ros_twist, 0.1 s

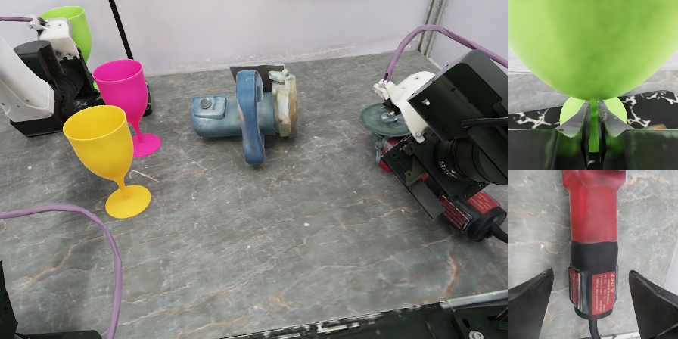R 197 -257 88, 73 -13 -67, 30 -82 49, 80. L 605 380 69, 100 5 -7, 5 -100 0, 8. Camera -144 24 441, 73 -2 -68, -6 -100 -4

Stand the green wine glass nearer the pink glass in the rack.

right_twist: {linear: {x: 0.000, y: 0.000, z: 0.000}, angular: {x: 0.00, y: 0.00, z: 0.00}}
right_gripper: {position: 0.080}
left_twist: {linear: {x: 0.000, y: -0.004, z: -0.028}, angular: {x: 0.00, y: 0.00, z: 0.00}}
left_gripper: {position: 0.000}
